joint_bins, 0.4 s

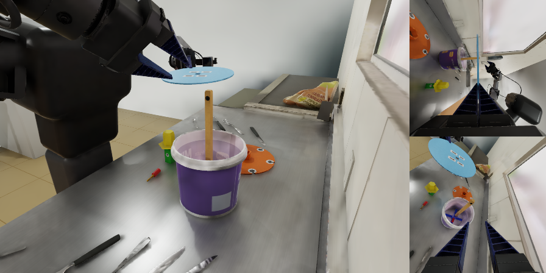R joints -105 -94 77 -99 26 -55 -8, 421 -113 361, 22 84 -50, 77 16 61, 40. L joints 99 71 57 -126 23 -69 -39, 216 288 292, 66 -75 -3, -3 -7 100, 4. Camera 666 -477 424, -42 81 -41, 89 46 0

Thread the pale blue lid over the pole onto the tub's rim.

128 128 128 128 128 128 128 100 108 142 143 129 143 140 116 0
